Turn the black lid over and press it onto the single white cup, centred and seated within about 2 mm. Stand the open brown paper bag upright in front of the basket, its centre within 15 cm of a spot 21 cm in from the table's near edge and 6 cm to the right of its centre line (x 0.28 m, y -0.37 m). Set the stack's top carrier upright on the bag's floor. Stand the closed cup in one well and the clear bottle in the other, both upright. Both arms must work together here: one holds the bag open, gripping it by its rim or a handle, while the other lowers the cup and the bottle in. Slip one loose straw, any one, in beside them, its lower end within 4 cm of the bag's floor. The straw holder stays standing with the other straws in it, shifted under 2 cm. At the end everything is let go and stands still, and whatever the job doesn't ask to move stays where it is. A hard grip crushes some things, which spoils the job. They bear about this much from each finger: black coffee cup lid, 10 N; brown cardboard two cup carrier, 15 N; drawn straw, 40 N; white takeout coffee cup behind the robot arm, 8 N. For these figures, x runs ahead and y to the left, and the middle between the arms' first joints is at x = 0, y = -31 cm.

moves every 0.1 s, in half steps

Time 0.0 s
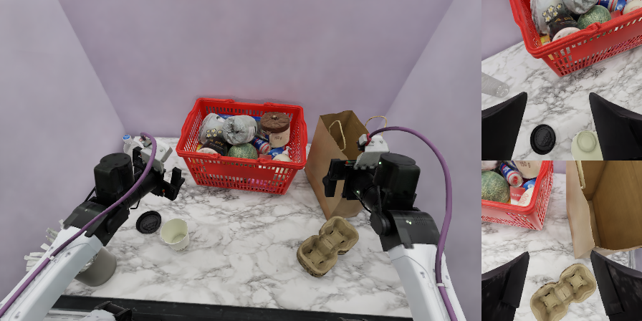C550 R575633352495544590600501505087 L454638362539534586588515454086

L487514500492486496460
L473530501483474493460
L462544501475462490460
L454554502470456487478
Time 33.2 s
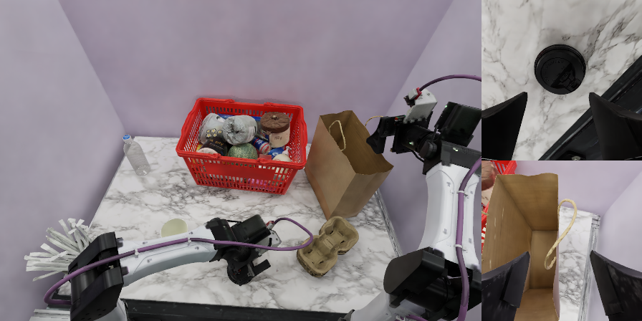C550 R612622382488539591599493516086 L505693313528595514545500411086

hold
hold
hold
R500512500504496499460 L515516505501500497500
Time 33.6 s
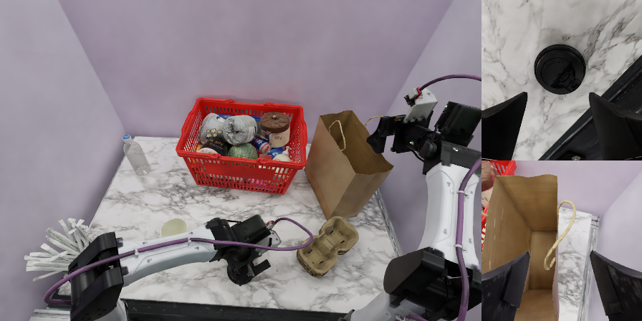C550 R612622383488539591599493516080 L506693313528595514545500411086

R501522502508492497460 L525532510502500495500
R501520502508492497471 L524534508
R499506496509492497500 L517534505
R499488492513492493500 L504528499
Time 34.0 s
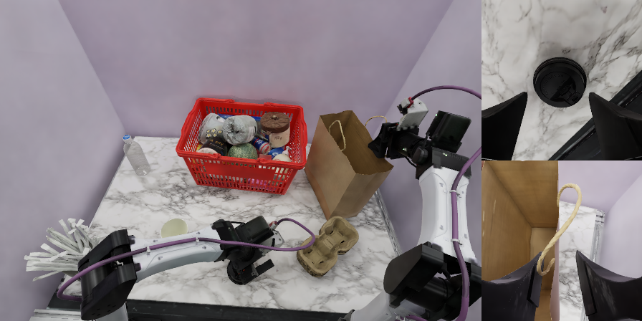C550 R612630384486541590598495517045 L509697315530594515545500411086

R499492490511494494500 L499528496
R495494487509494495500 L494528494499500503500
R495488487509494495500 L494526494
R495484485509494497500 L491524493
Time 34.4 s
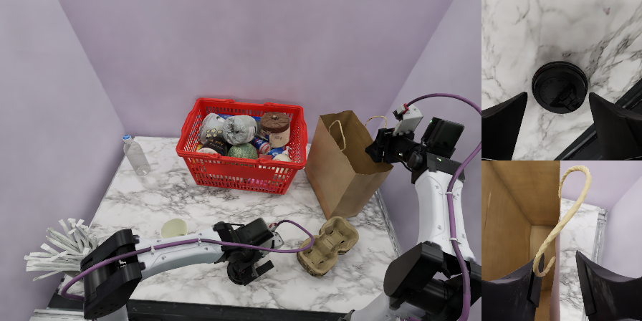C550 R612635384485542590598495518045 L509700315530594515545500411086

R495480485509494497500 L488522491
R495484485508496497500 L488520491498500505500
R497492484 L489520493
R497494484502496499500 L491518493
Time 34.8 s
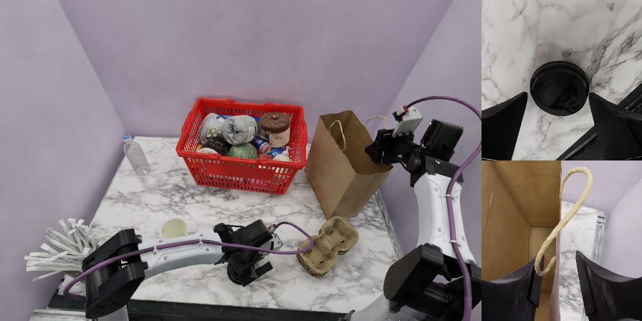C550 R611635384485539591598494519045 L508702314530594515545500411086

R497496484 L491514493
R497496486 L491510493
R499496485 L491510493
R497496486 L491508493
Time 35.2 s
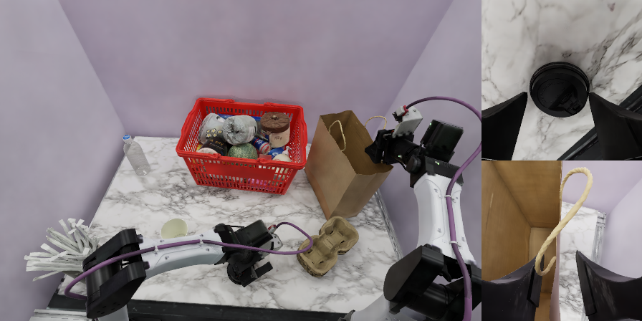C550 R611635384485539591598493519045 L508703314530594515545500411086

R499496485 L491508493
R499496485 L491508493
R499496485 L496504495
R498496488
